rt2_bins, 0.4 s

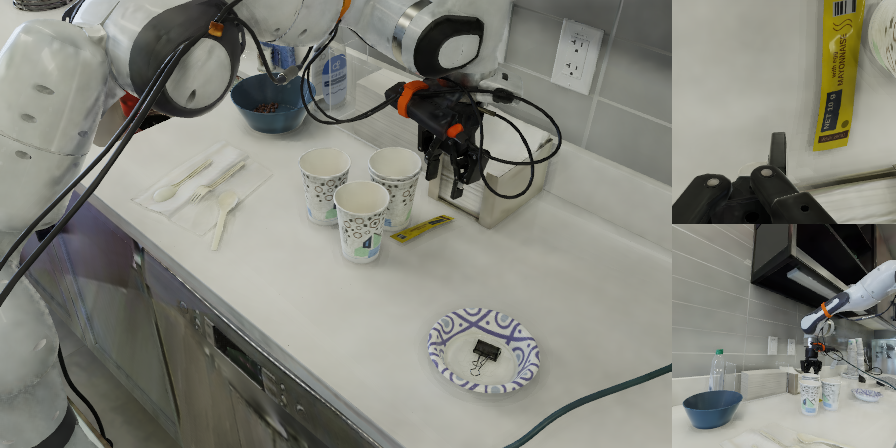R 693 -86 92, -8 2 -100, 17 99 1, 59. Camera -94 -645 782, 54 56 -63, 72 -70 -1

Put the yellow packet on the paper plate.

0 128 128 128 128 127 129 86
